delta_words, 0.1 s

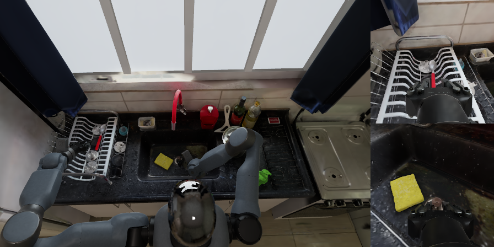R -39 1317 560, -35 79 51, 82 0 57, 26. L -555 1060 556, 6 69 72, 100 0 -9, 32. Camera 1232, 0 84 54, 100 0 0

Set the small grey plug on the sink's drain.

R left 1 down 3 near 6 tipaway 0 close 26 L right 0 open 1
